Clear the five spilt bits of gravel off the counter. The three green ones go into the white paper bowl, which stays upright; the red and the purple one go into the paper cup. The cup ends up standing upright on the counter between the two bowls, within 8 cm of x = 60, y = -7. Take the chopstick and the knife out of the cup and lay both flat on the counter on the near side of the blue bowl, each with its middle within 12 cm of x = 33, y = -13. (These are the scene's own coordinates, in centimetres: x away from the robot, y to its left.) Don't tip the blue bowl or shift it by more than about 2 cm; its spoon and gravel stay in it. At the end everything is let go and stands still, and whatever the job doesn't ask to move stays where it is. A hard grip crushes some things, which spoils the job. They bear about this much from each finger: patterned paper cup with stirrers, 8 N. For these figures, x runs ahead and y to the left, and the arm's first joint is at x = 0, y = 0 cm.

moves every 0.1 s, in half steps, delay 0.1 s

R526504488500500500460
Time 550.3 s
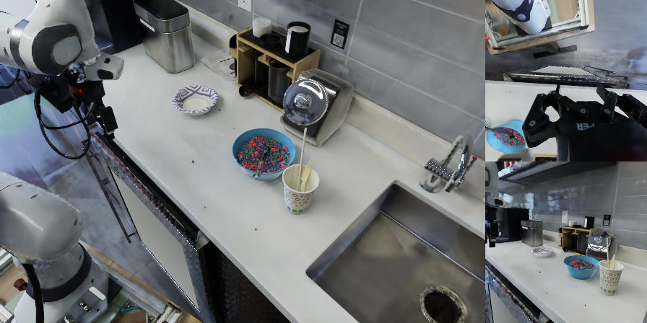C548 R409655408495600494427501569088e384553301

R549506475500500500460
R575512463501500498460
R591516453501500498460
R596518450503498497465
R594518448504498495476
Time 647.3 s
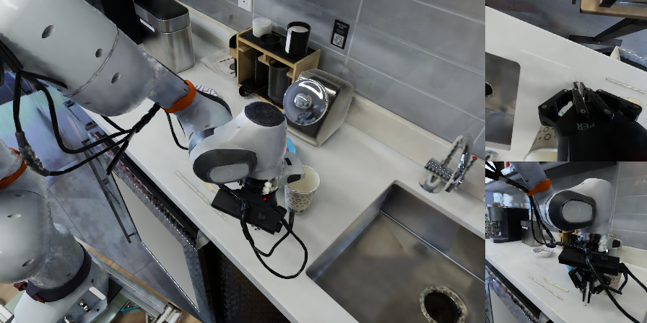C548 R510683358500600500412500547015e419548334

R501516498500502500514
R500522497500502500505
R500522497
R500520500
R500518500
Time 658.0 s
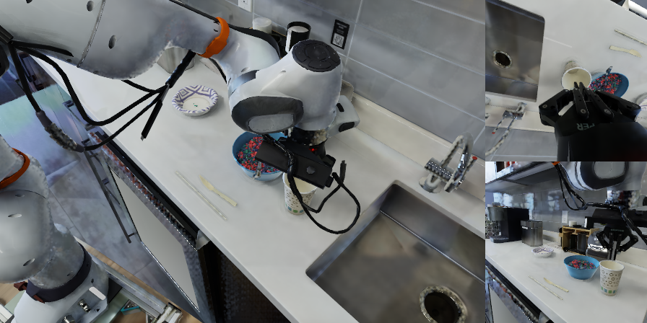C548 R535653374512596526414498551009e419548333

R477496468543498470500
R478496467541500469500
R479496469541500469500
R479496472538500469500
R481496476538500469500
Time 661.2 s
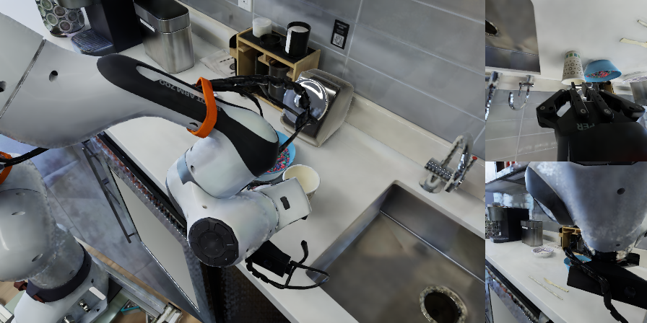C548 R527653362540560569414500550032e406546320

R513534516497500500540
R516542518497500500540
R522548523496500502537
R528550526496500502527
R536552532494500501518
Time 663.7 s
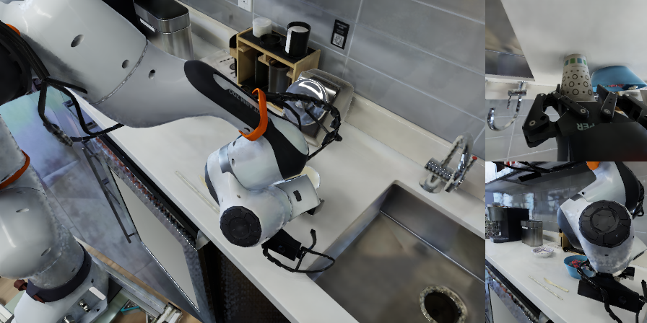C548 R536671378540561569413500550088e427550336

R504502495
R501498496
R498496496
R497494497
R496494499
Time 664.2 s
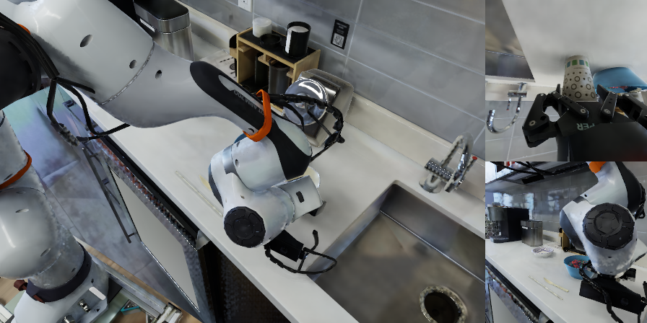C548 R537672377540561568414500550088e428550337

R497496500
R496496502
R496496502
R497496500
R496496499
R496496499
R496496499
R496498499
R496500499
R496502499
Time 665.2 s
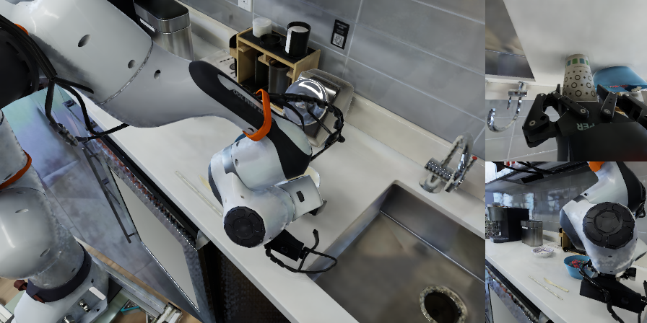C548 R537671377540560569414500550088e428550337

R496502499
R496502499
hold
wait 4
R500500500500500500494
R500500500500500500494
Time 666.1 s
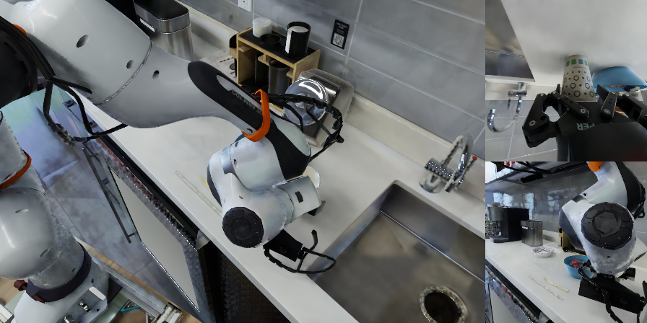C548 R536671377540560569414500550087e427550337

hold
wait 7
R500492500
R500482500
R500470500
R498464499
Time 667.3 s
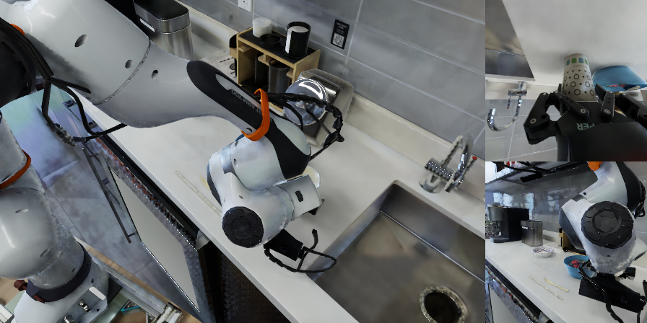C548 R537670378540560569414500550082e427550336

R497458497
R497456495
R495448493
R495440493496502505500
R490428502496500505500
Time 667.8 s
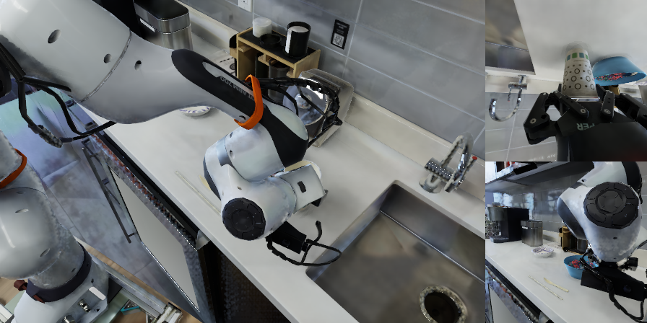C548 R537662378540559570413501549082e422548333

R484420513
R474418528496498505500
R467420540496496505500
R459430549496494505500
R456436557496492505500
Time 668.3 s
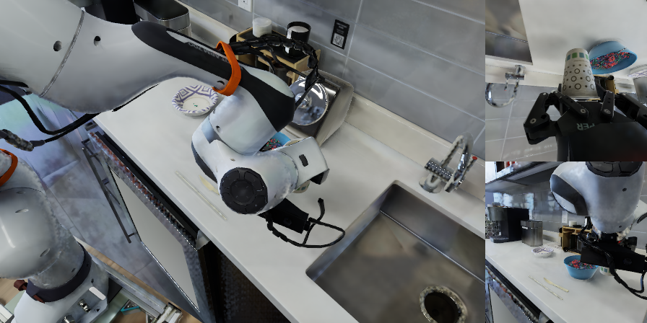C548 R534647382538559571411501547082e412547327

R452448561496492505500
R451454566496492505500
R450462570495492503500
R450468573495490503500
R449474575495490503500
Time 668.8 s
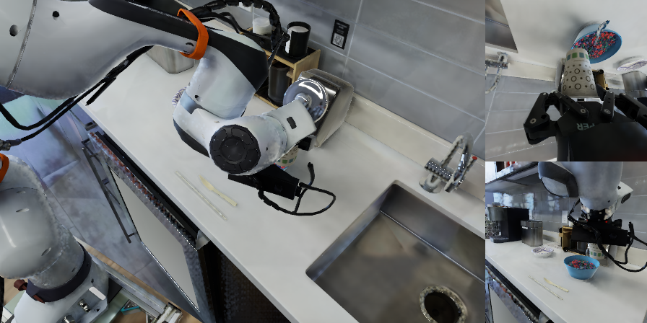C548 R525635395531559575408501538082e404546322

R449478575496492505500
R450486576496492505500
R449490577495492503500
R451498579495492503500
R449502580495492503500
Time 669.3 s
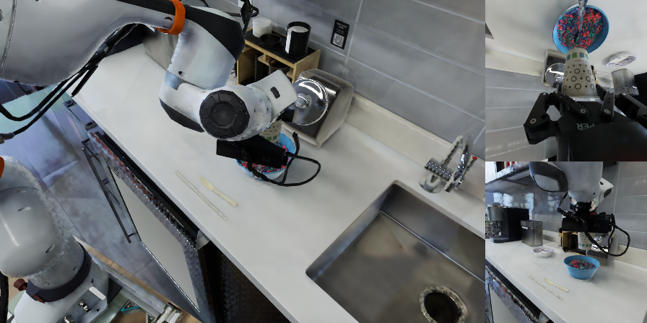C548 R515632410525559577405501530082e401546321

R449508580495492503500
R451514581497492503500
R453520583497492503500
R455526582497492503500
R460536583497492503500
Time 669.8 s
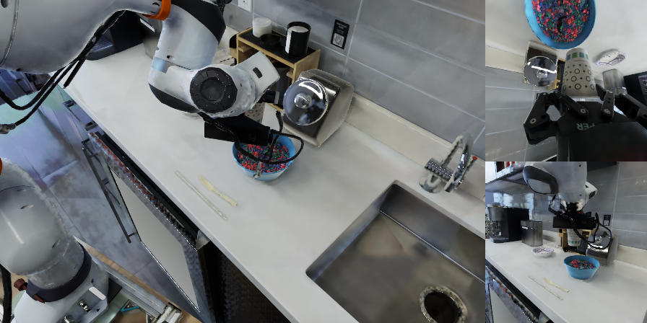C548 R504632424518559578402500522082e401546323

R463544583497492500500
R465552583497492500500
R470556584497490500500
R474562582497490500500
R478564583496490499500
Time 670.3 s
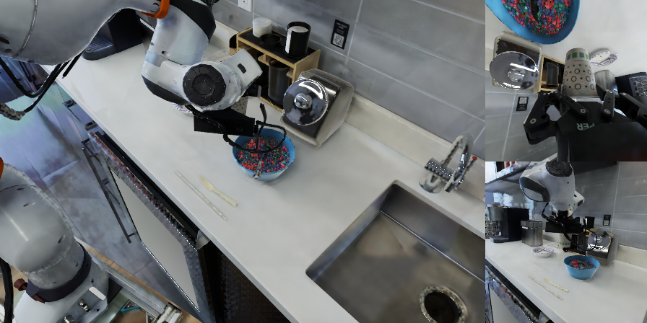C548 R495638435512559580401499515082e404546327

R484572580496492499500
R485578578496492499500
R491586570496494499500
R498588563496496499500
R505572551
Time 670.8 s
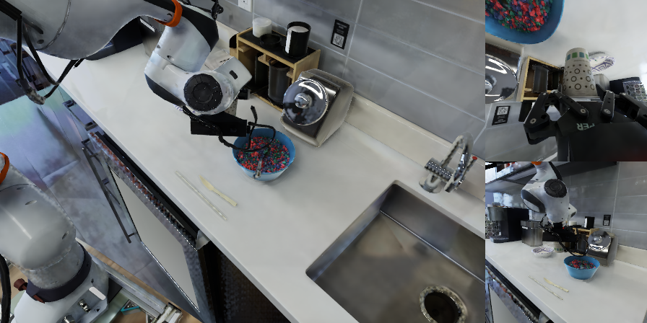C548 R488650445506559580400499508082e410546335

R509566539
R512560533
R511554527
R510550526
R510542526
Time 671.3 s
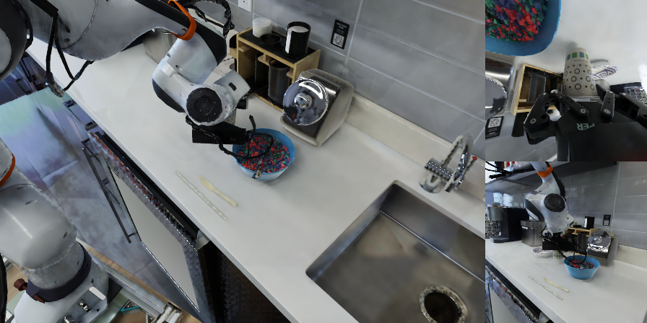C548 R487660448506560580400500508082e414548343

R510536526
R508532525
R508532525
R505532525
R505534525
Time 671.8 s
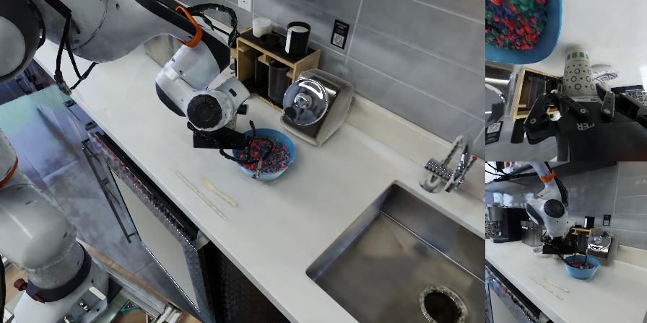C548 R488664448507560579400500508082e417549346

R505530525
R505524525
R507518524
R507514524
R507512524
